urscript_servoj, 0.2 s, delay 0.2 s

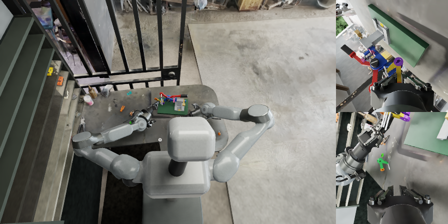R joints 48 43 -112 101 138 -30 -28, 394 10 68, -10 86 -51, 30 -46 -84, 19. L joints -8 -31 68 -114 58 22 19, 578 97 98, 82 -46 -34, 8 69 -72, 14. Camera -184 39 1283, 49 -1 -87, -2 -100 0
servoj([0.8393, 0.7589, -1.9559, 1.7698, 2.4073, -0.5214, -0.4903]) # right
rq_move(201) # right
servoj([-0.1435, -0.5332, 1.1781, -1.9881, 1.0194, 0.3880, 0.3295]) # left
rq_move(216) # left

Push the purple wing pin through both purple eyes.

rq_move(197) # right
servoj([-0.1218, -0.5315, 1.1344, -1.9800, 1.0239, 0.3627, 0.3380]) # left
rq_move(255) # left
